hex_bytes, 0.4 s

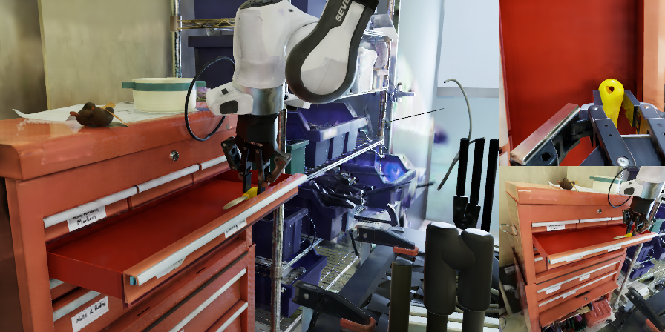R 9 236 848, -3 96 29, 87 17 -46, 25. Camera 418, 0 22 97, 100 0 0

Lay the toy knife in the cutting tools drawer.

7D67F98977FD7F8801FFE
